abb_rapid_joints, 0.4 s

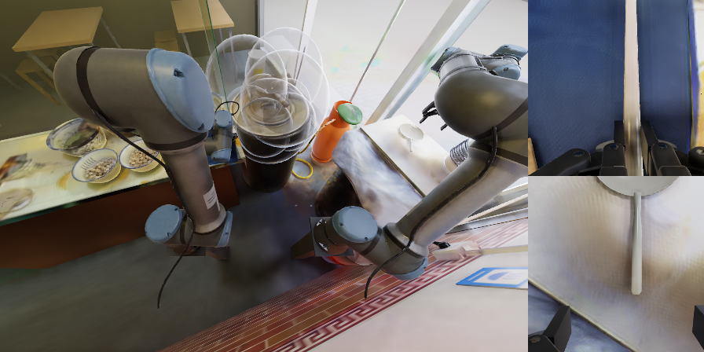R joints -127 -125 -64 -86 90 -8, 486 -836 185, -8 4 -100, -49 -87 0, 87. L joints -92 -107 -135 -3 101 -24, 500 201 31, 41 18 -89, 39 -92 0, 14. Camera -134 -2 747, 50 -2 -86, 0 -100 2
T_ROB_R: MoveAbsJ [-126.6,-125.2,-63.7,-86.0,89.6,-8.0], vmax, fine, tool0;
T_ROB_R: g_MoveTo 87.2;
T_ROB_L: MoveAbsJ [-92.4,-107.3,-135.3,-3.1,101.4,-24.0], vmax, fine, tool0;
T_ROB_L: g_MoveTo 14.0;

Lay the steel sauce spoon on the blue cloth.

T_ROB_R: g_MoveTo 87.6;
T_ROB_L: MoveAbsJ [-92.4,-108.9,-135.6,-1.2,101.4,-24.0], vmax, fine, tool0;
T_ROB_L: g_MoveTo 29.1;
